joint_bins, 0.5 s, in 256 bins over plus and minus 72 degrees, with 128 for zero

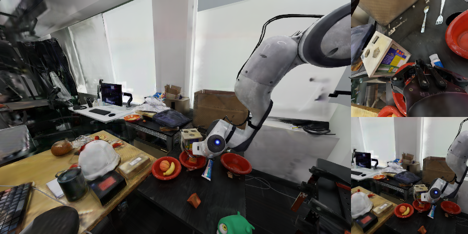R joints 16 62 -11 -97 -95 151 13, 646 -24 71, 45 -56 -69, -87 -11 -48, 15. Camera 324 527 565, 70 -62 -36, -66 -75 1

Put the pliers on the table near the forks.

128 121 127 123 130 128 125 0
